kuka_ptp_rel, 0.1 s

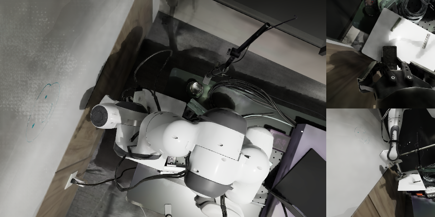R joints 2 16 -1 -140 -14 138 -18, 408 -19 78, -27 -15 -95, -51 86 0, 50. Camera 305 -14 1545, 1 -4 -100, -93 -37 0

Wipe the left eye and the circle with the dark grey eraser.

PTP_REL {A1 -0.01, A2 -0.42, A3 -0.01, A4 -0.22, A5 0.04, A6 -0.19, A7 -0.10}
GRIP(9.2)
